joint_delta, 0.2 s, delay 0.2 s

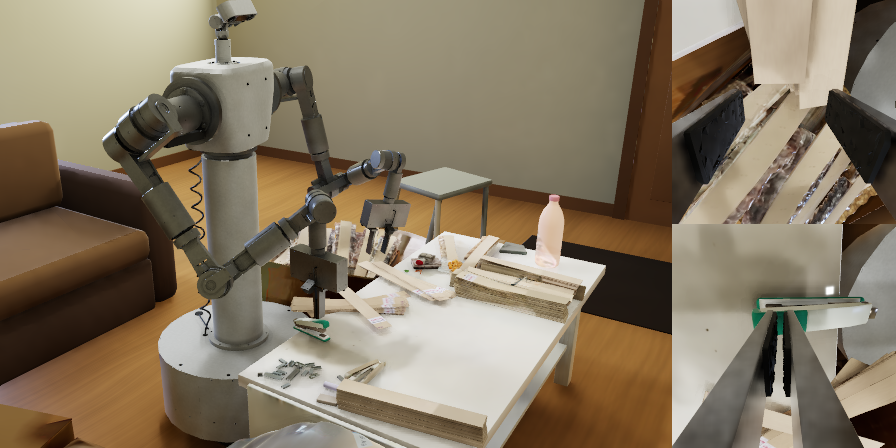R joints 127 -87 -117 -93 23 123 145, 359 -194 78, 1 1 -100, -94 35 -1, 4. L joints -101 -84 121 -111 -25 122 -5, 360 331 59, -19 -9 -98, -58 -79 19, 55. Camera 949 -1676 912, -32 88 -34, 94 34 0

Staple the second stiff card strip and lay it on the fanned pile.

R495504500497500495499499 L507502519506522482502499
